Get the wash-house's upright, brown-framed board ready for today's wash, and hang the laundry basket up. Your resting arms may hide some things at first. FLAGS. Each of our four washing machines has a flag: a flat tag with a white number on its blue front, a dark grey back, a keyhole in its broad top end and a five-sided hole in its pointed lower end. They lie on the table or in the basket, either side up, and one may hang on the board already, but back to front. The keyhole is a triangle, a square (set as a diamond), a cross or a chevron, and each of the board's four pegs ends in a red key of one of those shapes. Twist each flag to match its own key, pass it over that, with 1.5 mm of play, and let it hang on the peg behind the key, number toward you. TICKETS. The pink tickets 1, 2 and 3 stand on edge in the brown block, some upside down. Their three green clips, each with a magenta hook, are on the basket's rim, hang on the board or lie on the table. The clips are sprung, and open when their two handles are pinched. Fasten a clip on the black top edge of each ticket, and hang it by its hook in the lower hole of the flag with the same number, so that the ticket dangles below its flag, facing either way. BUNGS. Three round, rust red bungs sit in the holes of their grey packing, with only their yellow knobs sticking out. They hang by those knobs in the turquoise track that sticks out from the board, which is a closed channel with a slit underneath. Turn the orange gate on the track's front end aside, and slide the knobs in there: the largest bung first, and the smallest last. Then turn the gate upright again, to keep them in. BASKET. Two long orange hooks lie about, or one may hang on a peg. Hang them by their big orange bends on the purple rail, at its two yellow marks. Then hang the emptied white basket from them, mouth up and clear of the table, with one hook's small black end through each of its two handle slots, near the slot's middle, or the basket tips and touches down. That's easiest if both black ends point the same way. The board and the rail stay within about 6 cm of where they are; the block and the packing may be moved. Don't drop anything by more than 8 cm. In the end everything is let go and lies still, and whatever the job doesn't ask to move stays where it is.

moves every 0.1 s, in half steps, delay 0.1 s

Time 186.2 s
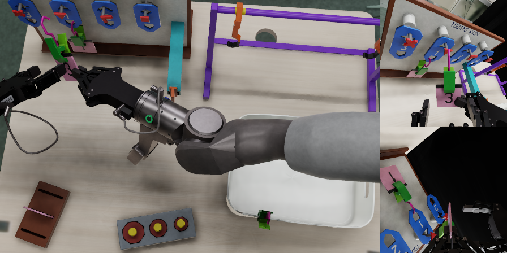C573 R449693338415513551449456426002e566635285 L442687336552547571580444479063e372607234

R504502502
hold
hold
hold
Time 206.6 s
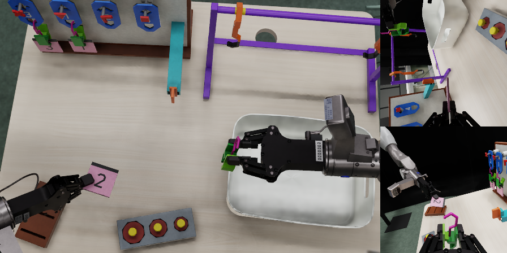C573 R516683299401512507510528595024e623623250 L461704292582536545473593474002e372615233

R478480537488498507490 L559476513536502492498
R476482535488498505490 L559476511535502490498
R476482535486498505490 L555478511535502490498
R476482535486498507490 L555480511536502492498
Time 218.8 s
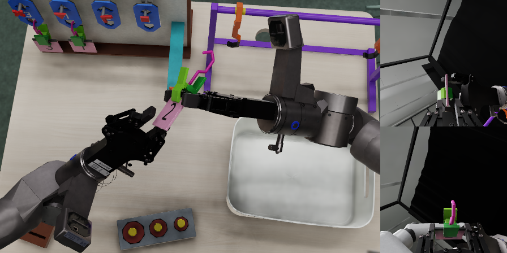C573 R496645307411455495457581540049e608643257 L492652302569433527571557458021e395658240

R491484521507508490490 L476520495498498502500
R482468541515518479490 L488504505496498502500
R479468551519522475490 L492494504496498500500
R477488549516522473490e508488502 L492494504496498500500
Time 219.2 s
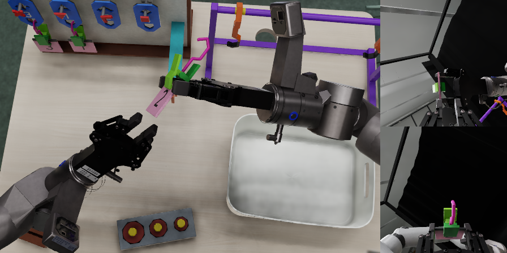C573 R493643313407464501469582548049e609641258 L487655302570435530571556458021e393656238

R473508548514522471490e500494504 L492496502496498502500
R473516548514522471490 L494496502496498502500
R471528546512520471490 L494496502496498500500e493496488
R471532544512518471490 L494496500496500500500e493496488
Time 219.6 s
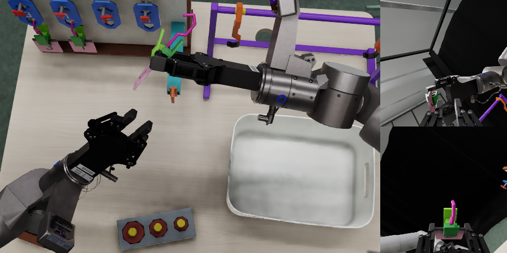C573 R488646323402485514496581559049e610639259 L486654303570436533571556457021e391655237

R470540542510516469490 L492496502494498500500
R470542542510516469490 L492496502
R472546540508516469490 L492496502496498500500
R474548538506514472490 L492498504496498502500
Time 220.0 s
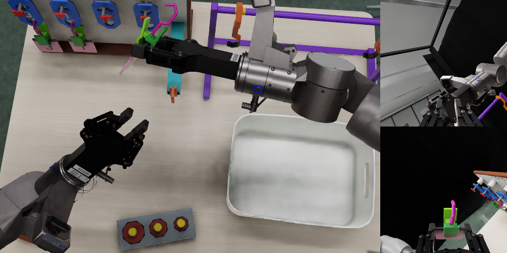C573 R482656332404506527522574563049e607638263 L484653303569437536572554456021e390653236

R476550535506512472490e471512520 L494498500496500502500
R478554535506514472490e467516518 L494498500494500500500
R478556533506512472490 L494500500494498500500
R480558531504510472490 L494500500
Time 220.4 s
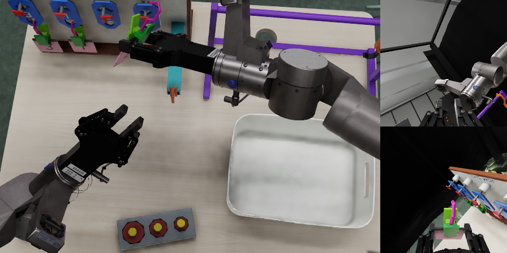C573 R477668340410525537544564563049e601640268 L483653304569439539572553455021e388651235

R482558531506512472490 L494500500496498502500
R484560529508510471490 L494500502494498502500
R483562525508508473490 L494500500
R488564527508510471490e457518515 L494500500496500500500
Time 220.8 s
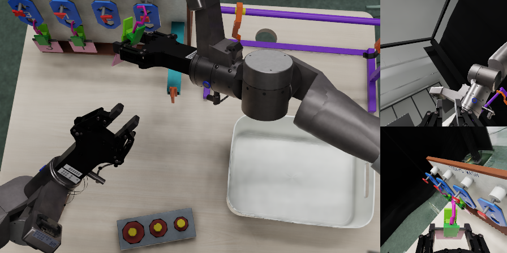C573 R474680346421541545561550562049e593641272 L481653305569441542572552454021e386649235

R489566523510510473490e454524509 L494500500494498500500
R487568517511510475490 L496500498
R491572515513512475490 L496502500496498502500
R491570511515510475490 L494502502494498502500
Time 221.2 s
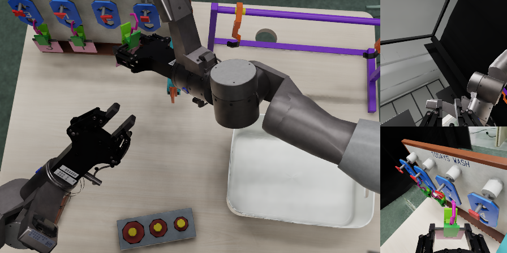C573 R472694351434551555574531560049e584644275 L480653305569443545573551454021e385647234

R492574506517510477490 L496500498
R492570504517510479490 L496500498496500500500
R494548498509506487490
R494538498510506491490e471526486 L498500500498498500500
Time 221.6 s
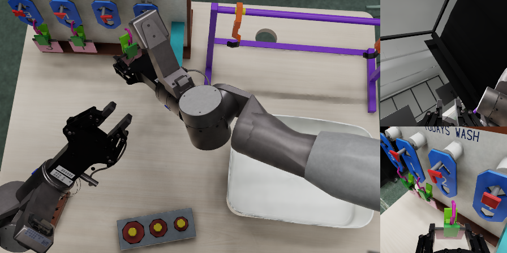C573 R471707353446553566581512557049e575649275 L479653305568444547573550453021e384646234

R500536504513508489490e469528484
R496542496510508491490 L498498500496500500500
R498532498508506494490 L496498500e494488506
R500522498506504496490
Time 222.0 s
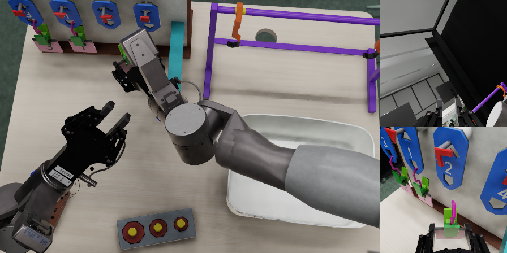C573 R470714353452550572584502554049e570653272 L478653306568445549573549452021e383645234

R498510506
R495504512
R493498514
R493496516
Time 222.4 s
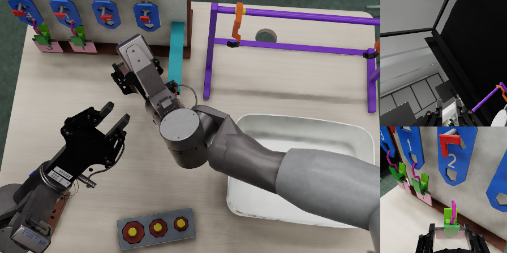C573 R469716354454549574585500553049e567654272 L478653305568446549573549452021e383644234

R495496516
R495498514
R497498512
R500496506
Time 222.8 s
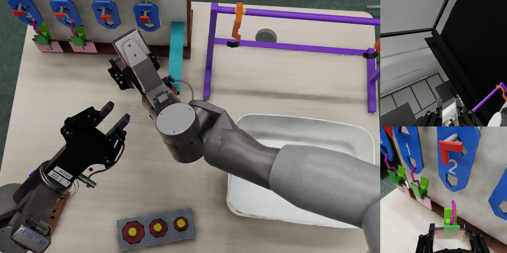C573 R468716356454549574585500553049e564654273 L478653306568446549573549452021e383644234

R502496504
R502498504
R504498506
R504498506
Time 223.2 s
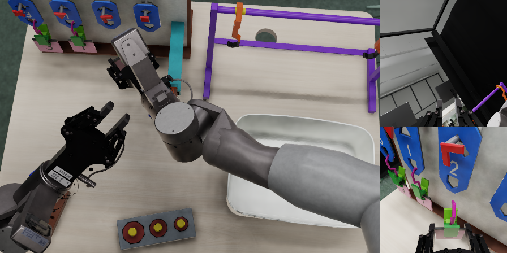C573 R467716356454549574585500553049e564654273 L478653306568446549573549452021e383644234

R502498504
hold
hold
R497500510
R491500519
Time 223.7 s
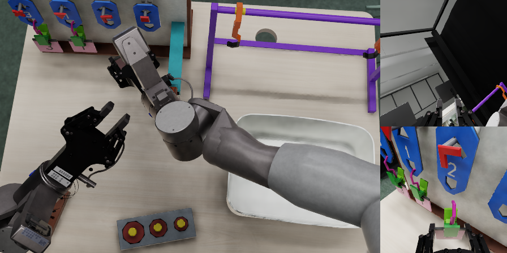C573 R468716357454549574585500553049e563653273 L478653306568446549573549452021e383644234

R483498521
R483496521
R483496521
R485496521
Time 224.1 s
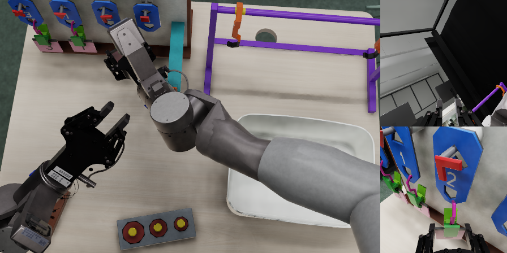C573 R465716361454549574585500553049e559652274 L478653306568446549573549452021e383644234

R489498513
R490502509
R490506509
R490506509
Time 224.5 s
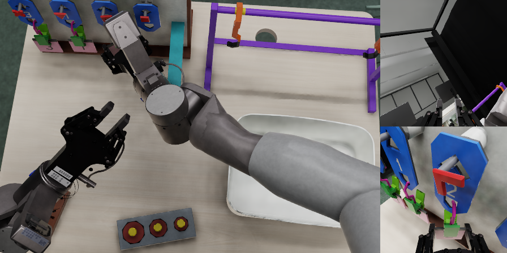C573 R464716364454549574585500553049e555652274 L478653306568446549573549452021e383644234

R490506509
R492510506
R494512502
R496510498
